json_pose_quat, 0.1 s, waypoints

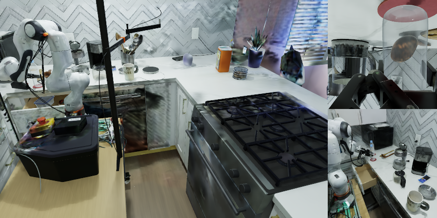R 429 335 85, 81 -41 -41, 45 89 -1, 60. Camera -1355 -348 727, 85 -16 -50, -19 -98 0
{"arm": {"position": [0.429, 0.335, 0.085], "rotation": [0.528, 0.190, 0.817, -0.131], "gripper": 0.060}}

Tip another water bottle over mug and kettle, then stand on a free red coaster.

{"arm": {"position": [0.432, 0.340, 0.085], "rotation": [0.528, 0.201, 0.815, -0.128], "gripper": 0.020}}
